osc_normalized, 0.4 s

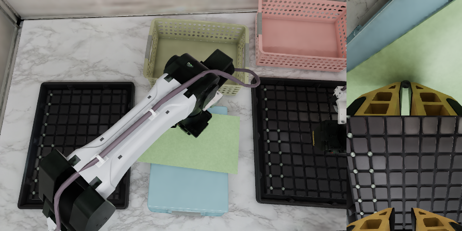R 263 -322 130, 16 -1 -99, -6 -100 0, 18. L 319 2 100, -1 0 -100, -69 -72 0, 7. Camera 145 32 694, 32 0 -95, -3 -100 -1

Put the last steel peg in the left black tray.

[0.000, 0.000, 0.000, 0.000, 0.000, 0.000, 0.61, 0.009, 0.111, 0.200, -0.002, -0.019, 0.074, 0.95]
